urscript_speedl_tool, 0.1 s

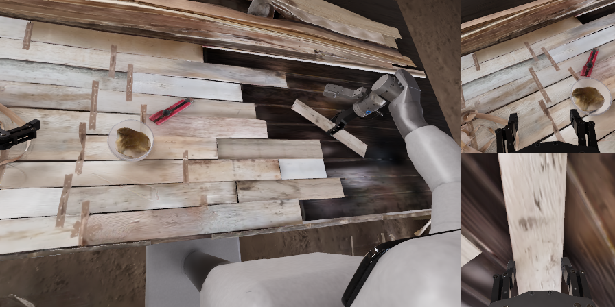R 624 684 410, 0 100 0, 48 0 87, 61. L -261 454 195, 23 58 78, 96 0 -28, 72. Camera 701, 27 90 33, 96 -29 0

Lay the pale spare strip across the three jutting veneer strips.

speedl(in_tool([-0.010, 0.004, -0.044, 0.00, 0.00, 0.00]), a=5) # right
rq_move(77) # right
speedl(in_tool([0.000, 0.000, 0.000, 0.00, 0.00, 0.00]), a=5) # left
rq_move(0) # left
